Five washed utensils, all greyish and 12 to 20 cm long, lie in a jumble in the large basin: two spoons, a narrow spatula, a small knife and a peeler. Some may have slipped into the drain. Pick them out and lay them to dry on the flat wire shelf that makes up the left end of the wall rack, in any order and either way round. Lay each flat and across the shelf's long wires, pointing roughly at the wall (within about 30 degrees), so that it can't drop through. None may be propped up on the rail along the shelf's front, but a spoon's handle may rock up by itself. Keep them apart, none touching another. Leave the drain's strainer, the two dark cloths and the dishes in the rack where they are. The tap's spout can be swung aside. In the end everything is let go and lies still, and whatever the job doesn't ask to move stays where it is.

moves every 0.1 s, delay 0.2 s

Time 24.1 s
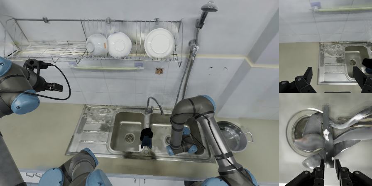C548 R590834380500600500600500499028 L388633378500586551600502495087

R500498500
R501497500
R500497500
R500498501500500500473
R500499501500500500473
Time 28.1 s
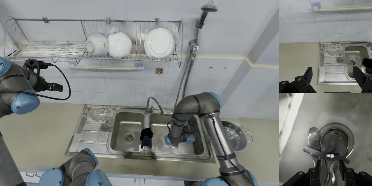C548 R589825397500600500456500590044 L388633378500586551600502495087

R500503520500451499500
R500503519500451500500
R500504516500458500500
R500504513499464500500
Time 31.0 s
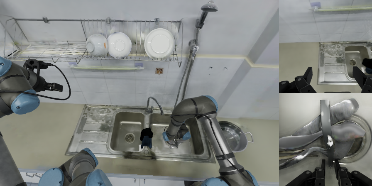C548 R588836410500600500400500504023 L388633378500586551600502495087

R500501498499500499489
R500500498499500499489
R500500498499500500489
R500497499
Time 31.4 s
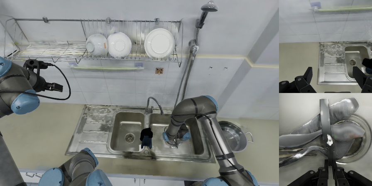C548 R588836410500600500400500504012 L388633378500586551600502495087

R500495499
R501488499
R500483501
R500478502
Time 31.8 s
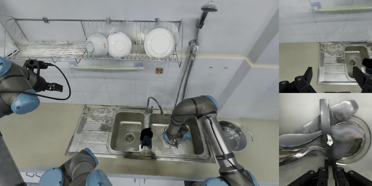C548 R588835409500600499400500504012 L388633378500586551600502495087

R500478502
R500485501
R500493501
hold
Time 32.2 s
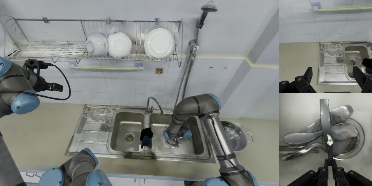C548 R588829409500600499400500504012 L388633378500586551600502495087

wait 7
R500495500 L503501499499500499500
R500489500 L507502499
R500475500500502500490 L515504497496501498500
R500465499500505500490 L521506496494502497500
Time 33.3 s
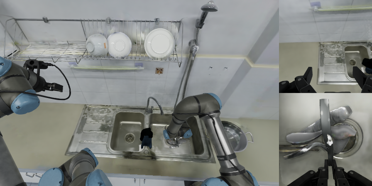C548 R588826409500600499400500504012 L389633378501586550600502495087

R499449497500514500490 L529508493492502495494
R499442495500521500490 L532509493491502494494
R499434493501530501490 L534509493491502494491
R499433492501536501490 L534509493491502494500
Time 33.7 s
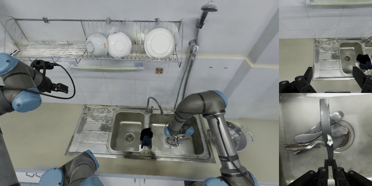C548 R588812408500600499401500514012 L397635376506590544600497493084

R498431490500540502490 L534509493491502495493
R498432490500541502490 L534509492491502495500
R496434487499540504490 L534509493491502494493
R496437484499540506490 L534509492491502494500
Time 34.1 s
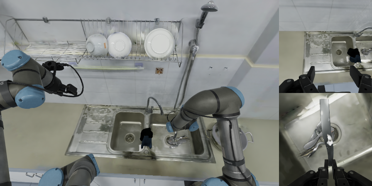C548 R588791406498600501414498551012 L408638374513593535599489492078

R494440480498540509490 L535508493491502494494
R493443477499540510490 L534508493491502495500
R492444475498540511490 L534509493491502494494
R492444474498540512490 L534509493491502494500
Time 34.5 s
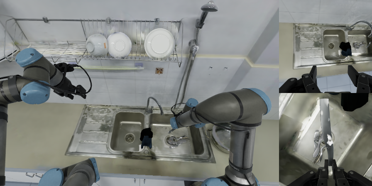C548 R586765399490600502456494589012 L422642372522595522597480491069

R492444474498540512490 L535509493491502494493
R492445474498540512490 L535508493491502494500
R490446475498539513490 L535509493490502494493
R489446477497539513490 L534508492491502494500
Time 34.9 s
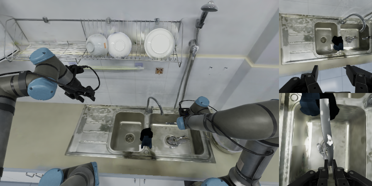C548 R584746391479598507500493600012 L433645370529595512596472491064

R479449481495537516490 L534509493491502495494
R471451486493535519490 L534508492491502494500
R457457493491531524490 L535509493490502494494
R451459498490529526490 L535508492491502494500
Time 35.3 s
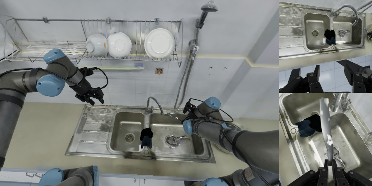C548 R578724382466593517553504585012 L447649367537593499593463493056

R445461501489527528490 L534509493491502495493
R444460501489527529490 L534508493491502494500
R443460502489527530490 L531508494491502495494
R444461502489528529490 L528507494493502495500
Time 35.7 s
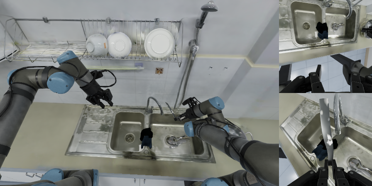C548 R560709381444580522573535558012 L459652365544589487589455495049

R444462502488527529490 L520505495495501497500
R444462501488527529490 L514503497497500497500
R443467501488524531490 L506502499
R443471500487521531490 L502501499
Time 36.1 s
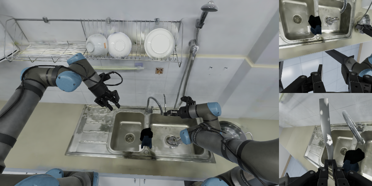C548 R540694381428560535569568525012 L469654363548585479587450497045

R442481498486514534490
R441486495486510536490
R441494494486506538490
R441495493487504538490
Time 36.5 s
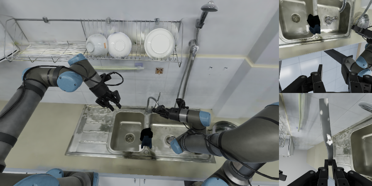C548 R519683381418535545538593497012 L470654363549584479586449498045

R441497494487502539490
R441497493487502539490
R446498494488502535490
R451499494489502532490
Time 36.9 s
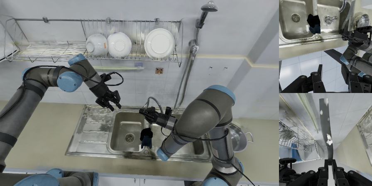C548 R500681378412505546496598482011 L470654363549584479586449498045

R466500497493502522490
R476500498495501515490
R490501499498501506490
R495502499498500503490
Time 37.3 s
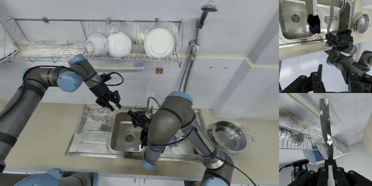C548 R482679376417475550455584469011 L470654363549584479586449498045

R499502500
R499502500
hold
hold
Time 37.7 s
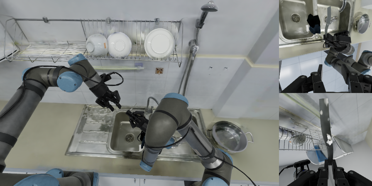C548 R480679375419472551452581467011 L470654363549584479586449498045

hold
L502504505499499498500
L504509509498499496500
L509520520496496491500
L512527527495494487500
L514534534494492484494
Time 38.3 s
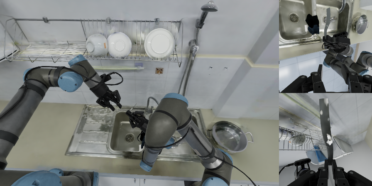C548 R480679375419472551452581467011 L471656365553582478584446500045

L515535536494493483494
L515537537494492483493
L516536537494492483500
L515536536493492483500
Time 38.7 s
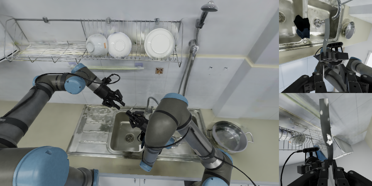C548 R480679375419473551452581467011 L475668377570568478571431511039

L516536536493493483500
L516532528495494486500
L518528520496495489500
L520519505498497494500
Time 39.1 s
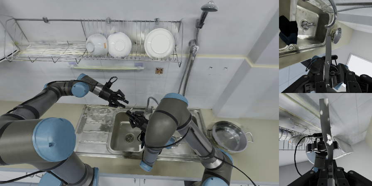C548 R480680375419473551452581467011 L481681390585550481553419523037

L523515497498498497500
L521509491
L517507493
L511505495
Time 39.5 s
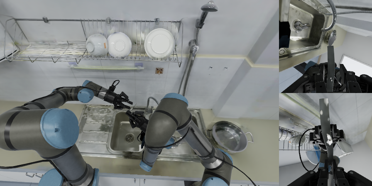C548 R480680375419473551452581467011 L488688392589543484546415527037

L507504497
L503502499500501500463
L501501499500501500463
L501500500500500500465
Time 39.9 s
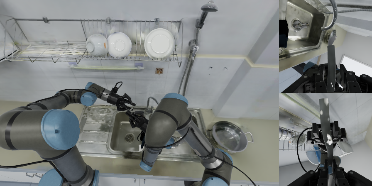C548 R480680375419473551452581467011 L492690391589543484546415527036

L501500500500500500481
L500500500500500500481
L500500500500500500481
hold
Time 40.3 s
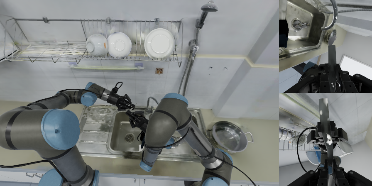C548 R480679375419473551452581467011 L492690391589543484546415527019

hold
hold
hold
R500500499500500500516
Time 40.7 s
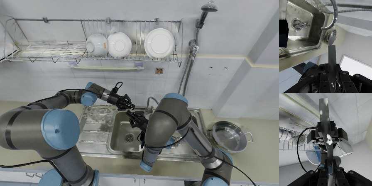C548 R480680375419473551452581467011 L492690391589543484546415528019

R500500499500500500516
R500500499500500500516
R501500500501500500508
R505501497 L496498502
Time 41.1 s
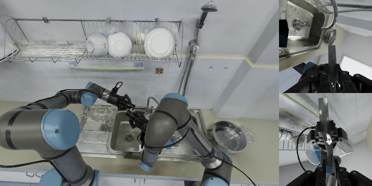C548 R480680375419473551452581467024 L492690391589543484546415528019

R509503495 L492496505
R523505493497500496500 L482486507502500503490
R534507494494500492500 L474477507504500505490
R552506500487499483507 L465459501508499510490
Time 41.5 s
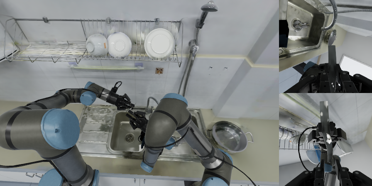C548 R482680374418473551452582467027 L490689392589543484546416527019

R560504506484499478507 L462449496510498513490
R569501513480499472513 L460438489513497516490
R546500509487500481507 L474460493508498510490
R543499511487500481506 L474458491509499511490
